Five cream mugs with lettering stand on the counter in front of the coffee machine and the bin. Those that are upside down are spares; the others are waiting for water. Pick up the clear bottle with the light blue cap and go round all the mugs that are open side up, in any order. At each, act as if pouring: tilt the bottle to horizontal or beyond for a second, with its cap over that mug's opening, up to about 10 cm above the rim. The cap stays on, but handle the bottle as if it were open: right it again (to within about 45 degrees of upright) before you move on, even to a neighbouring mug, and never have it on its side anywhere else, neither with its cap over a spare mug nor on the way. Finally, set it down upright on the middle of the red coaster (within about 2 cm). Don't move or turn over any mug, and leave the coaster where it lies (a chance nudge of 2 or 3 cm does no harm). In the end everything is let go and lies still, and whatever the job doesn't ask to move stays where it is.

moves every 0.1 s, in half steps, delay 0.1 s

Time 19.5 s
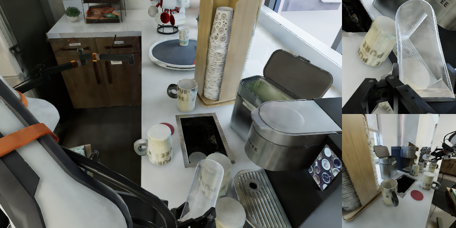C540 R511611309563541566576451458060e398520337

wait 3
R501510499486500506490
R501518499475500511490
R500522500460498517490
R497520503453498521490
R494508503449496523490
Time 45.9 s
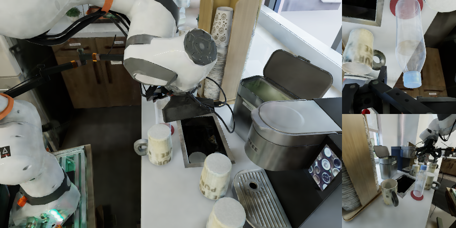C540 R492608400481577561404499471088e392520338

hold
hold
hold
hold
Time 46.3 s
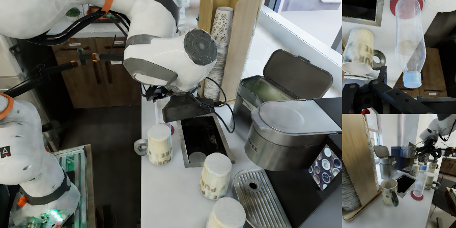C540 R492608400481577561404499471088e392520338

done
